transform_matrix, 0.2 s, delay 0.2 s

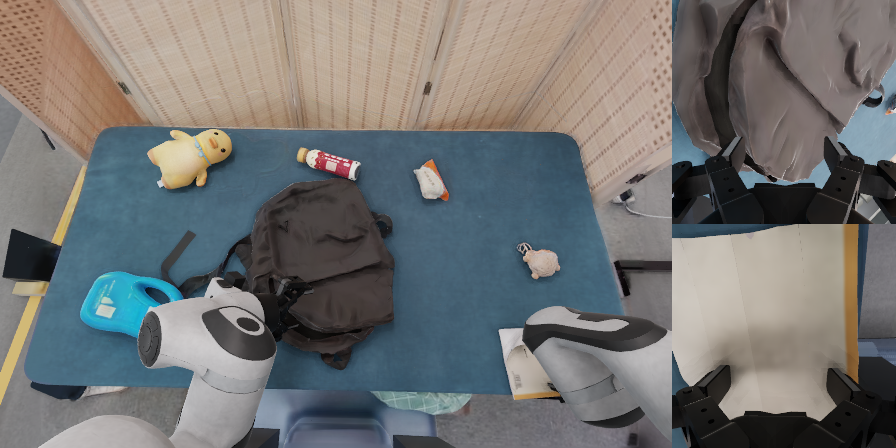R 279 -470 9, 2 1 -100, -100 1 -2, 85. L 359 87 131, 30 -49 -82, 78 -37 51, 70. Camera 224 3 883, 39 2 -92, 5 -100 0
right matrix: -0.012 -1.000 0.018 0.279 -1.000 0.013 0.008 -0.470 -0.008 -0.018 -1.000 0.009; gripper: 0.085
left matrix: 0.551 0.779 0.299 0.359 0.789 -0.370 -0.491 0.087 -0.271 0.507 -0.818 0.131; gripper: 0.070

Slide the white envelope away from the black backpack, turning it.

right matrix: -0.098 -0.995 -0.001 0.247 -0.995 0.098 0.006 -0.485 -0.006 0.001 -1.000 0.006
left matrix: 0.415 0.849 0.328 0.344 0.854 -0.239 -0.462 0.081 -0.313 0.471 -0.824 0.104
